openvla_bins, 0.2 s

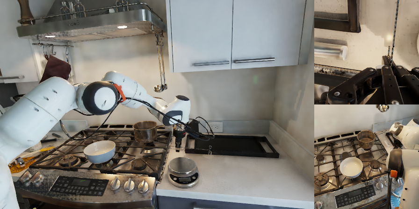R 122 268 1036, -1 88 48, -17 47 -86, 3. Camera 587, -8 -96 -25

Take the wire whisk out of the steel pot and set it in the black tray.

129 137 130 128 127 128 0
